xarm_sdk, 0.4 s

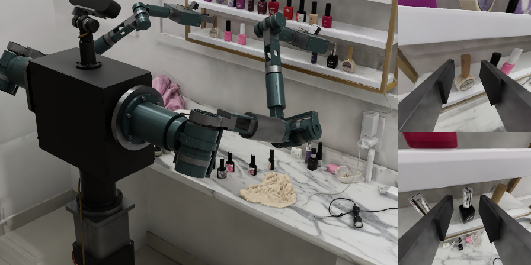R 793 -266 472, 91 -25 -32, -26 -97 0, 34. L 791 240 470, 91 -33 -24, -35 -94 0, 34. Base. Head 0 37. Camera -887 -1243 1061, 67 61 -43, 67 -74 0
right.set_servo_cartesian([792.7, -265.6, 472.2, -179.2, -71.3, -15.9])
right.set_gripper_position(365)
left.set_servo_cartesian([791.2, 240.3, 470.1, -178.9, -76.1, -21.3])
left.set_gripper_position(360)
base.move(0.0, 0.0, 0.0)
head.move(0.0, 37.3)

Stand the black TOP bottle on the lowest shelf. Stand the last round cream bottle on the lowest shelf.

right.set_servo_cartesian([776.2, -260.7, 472.7, -179.8, -71.3, -15.4])
right.set_gripper_position(457)
left.set_servo_cartesian([775.5, 246.3, 469.6, -179.1, -76.1, -21.0])
left.set_gripper_position(453)
head.move(0.0, 37.2)
